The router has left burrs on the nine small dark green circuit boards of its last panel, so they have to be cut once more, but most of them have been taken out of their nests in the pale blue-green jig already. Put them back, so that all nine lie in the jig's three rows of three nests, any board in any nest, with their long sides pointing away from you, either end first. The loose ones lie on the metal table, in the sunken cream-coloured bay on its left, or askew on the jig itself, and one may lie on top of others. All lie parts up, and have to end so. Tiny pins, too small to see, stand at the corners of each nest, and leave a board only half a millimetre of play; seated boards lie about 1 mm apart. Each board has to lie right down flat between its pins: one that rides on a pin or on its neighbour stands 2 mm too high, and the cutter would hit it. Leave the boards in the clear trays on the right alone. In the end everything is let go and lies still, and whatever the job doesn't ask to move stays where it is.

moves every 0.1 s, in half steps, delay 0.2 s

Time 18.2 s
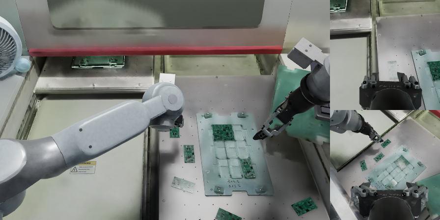C550 R562647357476596516563503577102e602546260 L501687391505589546599500489064e428606300

R507540505483452458500e381506565 L411470405483536507515
R513542504486450456500 L388478399482536511506e594250397
R509542505491450457500 L366482389478536516500e597306399
R506542501493450457500 L357478384478538516500e567364406
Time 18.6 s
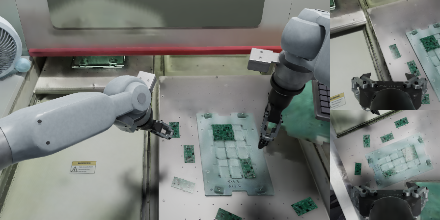C550 R565655357503600498533501594102e580547275 L491680374515593534593499464099e423575287

R502532498497464468500e471514519 L367480382480538515500e525414419
R501526496498476478500e502512514 L382488390482536515500
R497514496499488492500 L406494396484534513500
R493506497 L411494403484534513500e487472447
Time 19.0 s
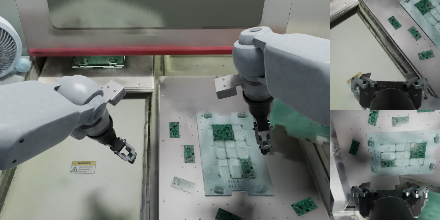C550 R567662358530595500503499600102e568550281 L467676353512598518579501439100e434550270

L413496403486536514500e508466448
Re529508505 L409496404489534516500
Re534510507 L433500424490524512500
R496504499 L457502448493516507500e527478479
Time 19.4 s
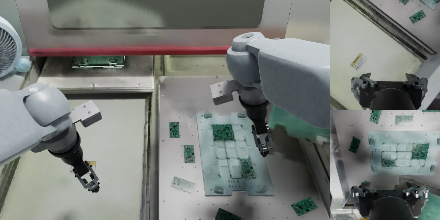C550 R567663357532595500500500600102e569551281 L448674333505600506560502420100e431544260

L480502475496508503500e531484491
L488500490
hold
hold
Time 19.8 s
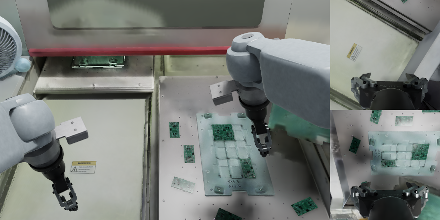C550 R566663357532595500500500600102e572551282 L441674324501600501551501414100e433541255

hold
hold
hold
hold
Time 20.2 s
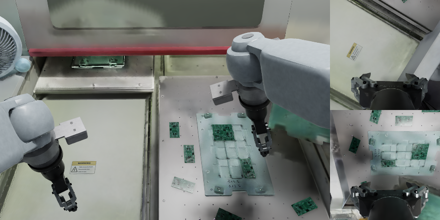C550 R566663357532595500500500600102e573552282 L440674324501600501551501414100e433541255

hold
R493494505500496500500
R486488511500490498500
R459500531501468496460
R437514545503452493460e484522523
R423530549501444494460e487532533
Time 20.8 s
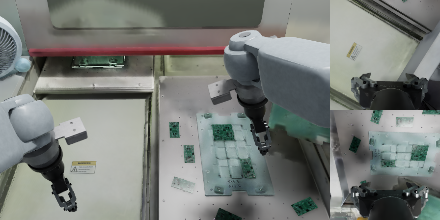C550 R566662358533595501497500600102e572552282 L440674324501600501551501414100e433541255

R417536550501444496470
R419540552503442495482
R419542552503442495491e485536531
R423544551503444495500e496544535
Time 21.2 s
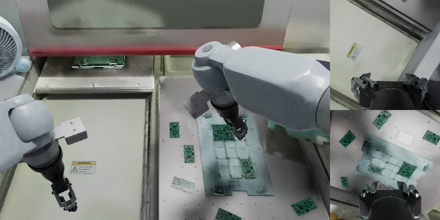C550 R550668370534592518455499589050e567558288 L440674324501600501551501414100e433541255

R419548548504444497500
R419548548506444497500
R421548548505444495500
R425550549506444497500e499552533
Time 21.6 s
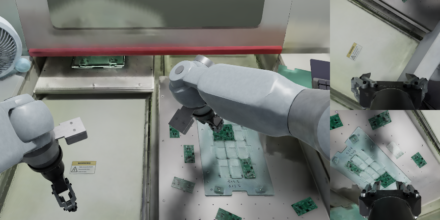C550 R537675380528591532426499567045e564564293 L440674324501600501551501414100e433541255

R423552547506444499500e506556534
R422556545504446499500
R422558545504446499500
R443546536504460501500e506556525
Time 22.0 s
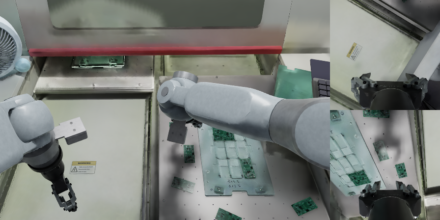C550 R519686392512587547403500526045e563574300 L440674324501600501551501414100e433541255

R467534522502476502500e515548520
R484516511500490502500
R492506501
hold
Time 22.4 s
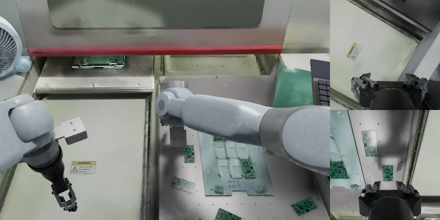C550 R509695398500586551400500501045e563583304 L440674324501600501551501414100e433541255

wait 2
R501502496
R505506491
R507508491e532518507
R505510495e536530510
R499516494
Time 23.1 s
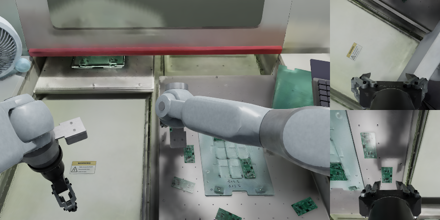C550 R508696397499586550400499500045e564584304 L440674324501600501551501414100e433541255

R495514495
R498512498
R500514500e522534509
R500514500e528542510
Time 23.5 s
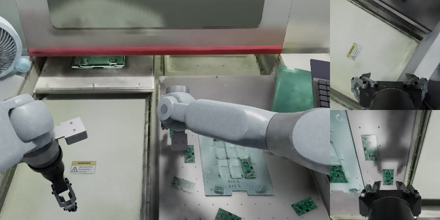C550 R509698397499586550400499501045e569589306 L440674324501600501551501414100e433541255

R497514496
R496508499
R500506500
R500506500e515528506
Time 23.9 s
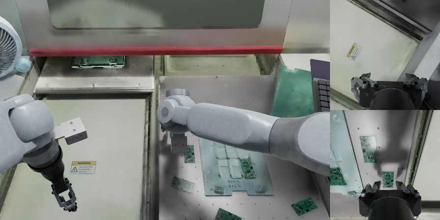C550 R509700397499586550400499501045e572594307 L440674324501600501551501414100e433541255

R500508500e519532505
R498512498
R498508500
R500506502
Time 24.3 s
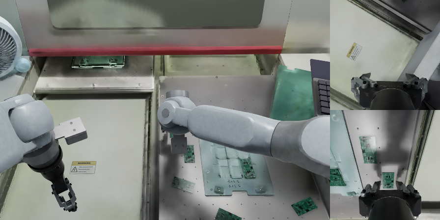C550 R509701397499586551400499501045e574598308 L440674324501600501551501414100e433541255

R498506500e511524502
R498506500e513528504
R500510498
R502510498
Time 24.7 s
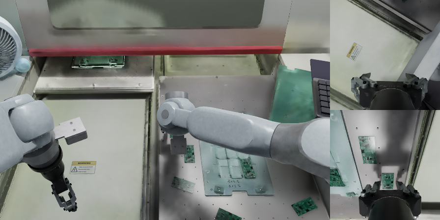C550 R509702397500586551400500500045e574600308 L440674324501600501551501414100e433541255

R500500500
hold
hold
hold
